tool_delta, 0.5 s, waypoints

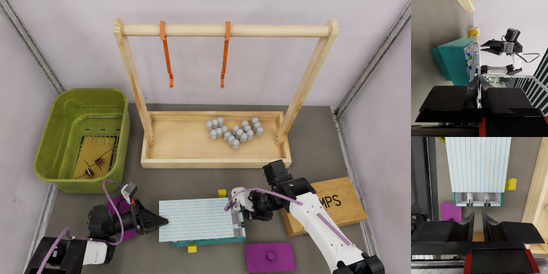R 145 924 256, -61 79 -5, -8 0 100, 20. L -122 920 234, 93 8 35, 9 -100 0, 4. Camera 1050, 1 86 50, 100 -1 0

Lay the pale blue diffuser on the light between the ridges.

R500500500500500500499 L501495500500500499497
